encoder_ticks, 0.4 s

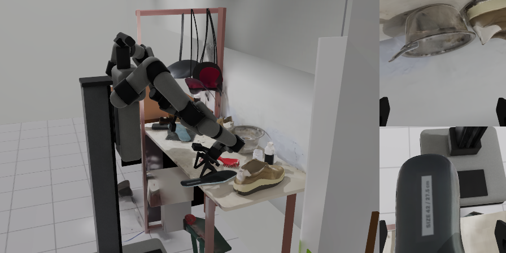R joints -39 48 -62 -75 -8 -71 -90, 259 -202 52, -62 12 -78, 10 99 7, 89. L joints -73 48 -112 -134 -106 16 -83, 350 56 208, 84 11 -52, 1 97 22, 89. Camera -363 -1632 837, 35 87 -34, 93 -37 0
1601,2589,1348,1194,1955,1236,1025,89,1216,2589,770,521,843,2229,1103,89

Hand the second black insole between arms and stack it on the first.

1567,2572,1314,1214,1915,1246,1059,90,1216,2589,770,521,843,2229,1103,90
